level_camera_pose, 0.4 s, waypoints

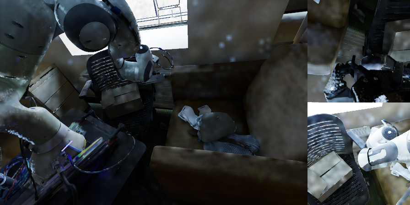R -141 590 798, -5 91 42, -100 -1 -9, 86. Camera 797, -15 70 69, 98 21 0
R465647449495591542400499491086

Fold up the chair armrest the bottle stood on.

R465646450496590543400499491086
